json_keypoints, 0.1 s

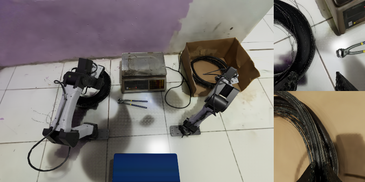R 320 -629 84, 38 -52 -77, -93 -21 -32, 12. L 253 231 269, 44 -21 -87, -42 -91 0, 45. Camera -193 32 992, 46 -2 -89, -5 -100 0
{"right": {"points": [274.4, -567.6, 175.7, 334.8, -626.1, 88.7, 304.8, -632.8, 78.4]}, "left": {"points": [200.0, 256.2, 373.3, 239.3, 202.0, 268.6, 266.8, 260.8, 268.6]}}

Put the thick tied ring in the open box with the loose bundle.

{"right": {"points": [270.5, -565.4, 172.1, 320.9, -624.6, 80.2, 302.2, -628.7, 74.7]}, "left": {"points": [199.9, 256.2, 373.3, 238.9, 201.5, 268.5, 266.9, 261.3, 268.5]}}
